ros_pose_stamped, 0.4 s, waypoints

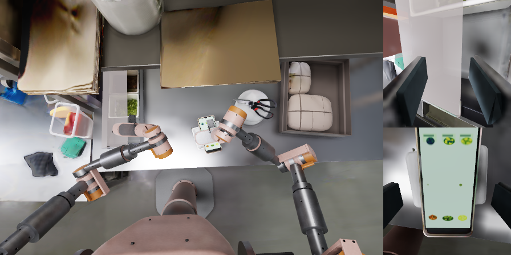R 374 -156 135, 14 3 -99, 18 -98 0, 78. L 412 197 127, 17 53 -83, 0 -84 -54, 37. Camera 275 -73 1030, 14 -1 -99, -5 -100 0
right_pose: {position: {x: 0.3744, y: -0.1561, z: 0.1351}, orientation: {x: -0.993, y: -0.089, z: -0.073, w: 0.008}}
right_gripper: {position: 0.0780}
left_pose: {position: {x: 0.4122, y: 0.1966, z: 0.1273}, orientation: {x: -0.956, y: 0.026, z: -0.081, w: 0.280}}
left_gripper: {position: 0.0369}

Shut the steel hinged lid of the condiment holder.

right_pose: {position: {x: 0.3725, y: -0.1568, z: 0.1317}, orientation: {x: -0.994, y: -0.084, z: -0.070, w: 0.006}}
left_pose: {position: {x: 0.4121, y: 0.1926, z: 0.1338}, orientation: {x: -0.956, y: 0.026, z: -0.081, w: 0.279}}
left_gripper: {position: 0.0364}
